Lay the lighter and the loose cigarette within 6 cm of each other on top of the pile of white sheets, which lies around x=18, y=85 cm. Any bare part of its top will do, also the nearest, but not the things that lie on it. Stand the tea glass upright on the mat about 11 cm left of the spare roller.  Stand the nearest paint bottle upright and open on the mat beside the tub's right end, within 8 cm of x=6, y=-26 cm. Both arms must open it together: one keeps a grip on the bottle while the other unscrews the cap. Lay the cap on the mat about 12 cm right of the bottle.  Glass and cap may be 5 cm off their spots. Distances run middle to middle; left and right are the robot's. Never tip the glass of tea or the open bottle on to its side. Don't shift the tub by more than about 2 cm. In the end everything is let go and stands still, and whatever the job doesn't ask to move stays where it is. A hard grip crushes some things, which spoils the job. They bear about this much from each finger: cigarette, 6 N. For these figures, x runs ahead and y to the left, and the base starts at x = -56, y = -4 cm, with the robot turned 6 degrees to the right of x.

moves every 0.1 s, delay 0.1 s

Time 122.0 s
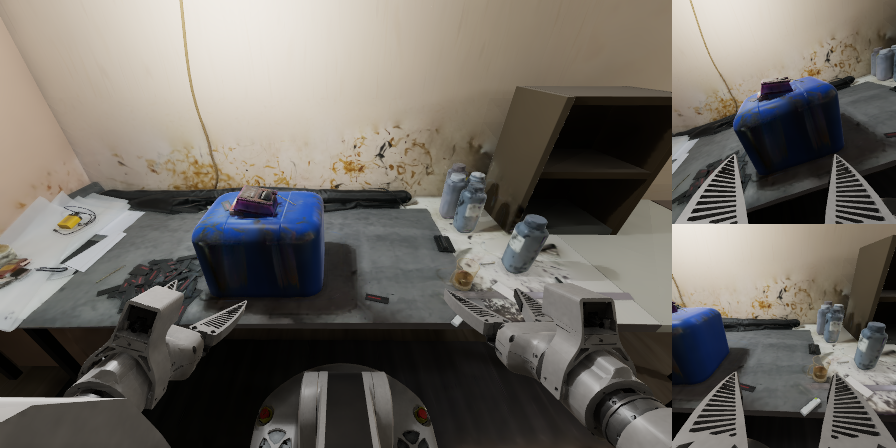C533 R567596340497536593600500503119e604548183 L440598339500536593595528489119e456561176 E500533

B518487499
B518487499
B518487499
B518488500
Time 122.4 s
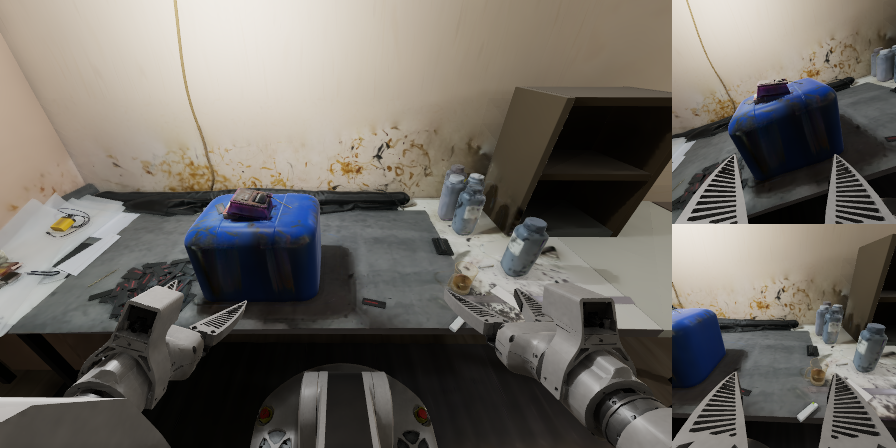C533 R567596340497536593600500503119e604548183 L440598339500536593595528489119e456561176 E500533

B518488499
B518488499
B518488499
B518488499
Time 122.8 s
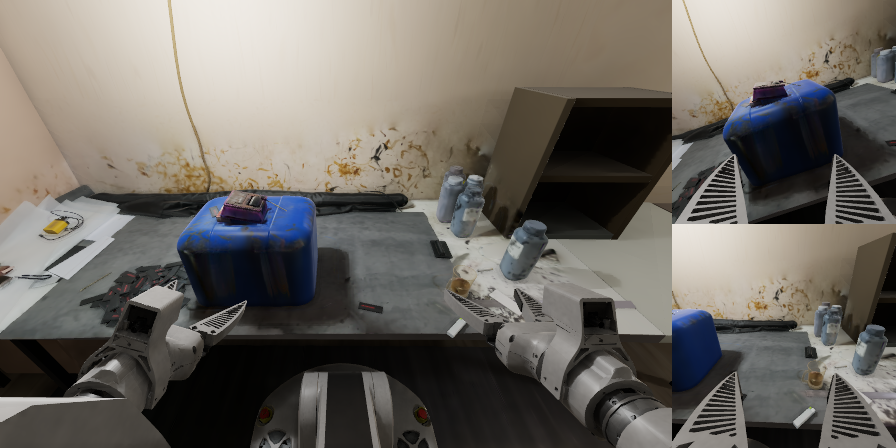C533 R567596340497536593600500503119e604548183 L440598339500536593595528489119e456561176 E500533

B518488499
B518488499
B518488499
B518487499
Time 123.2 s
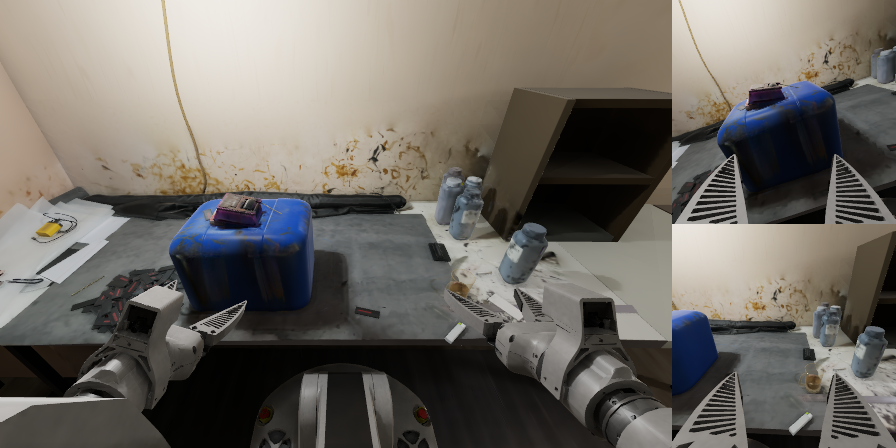C533 R567596340497536593600500503119e604548183 L440598339500536593595528489119e456561176 E500533

B518487500
B518487499
B519488499
B519488499
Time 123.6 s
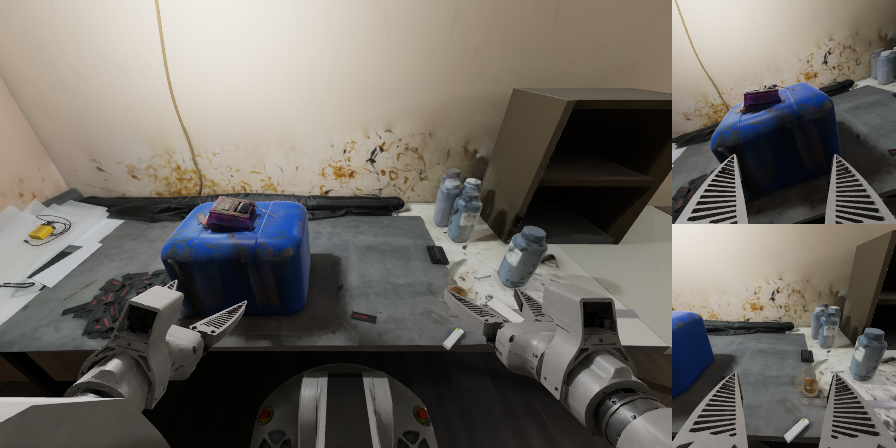C533 R567596340497536593600500503119e604548183 L440598339500536593595528489119e456561176 E500533

B518488499
B518488499
B518488500
B518488499
